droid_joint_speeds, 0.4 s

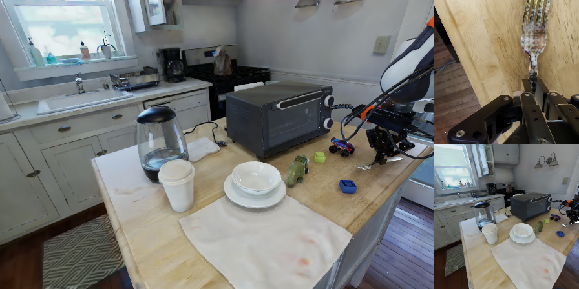R joints -25 18 -7 -138 4 155 77, 420 -264 24, -1 0 -100, 92 -38 -1, 11. Camera 289 477 404, 71 -53 -46, -63 -78 -6

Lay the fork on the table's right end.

[0.00, 0.03, 0.00, 0.00, 0.01, 0.03, -0.01, 1.00]
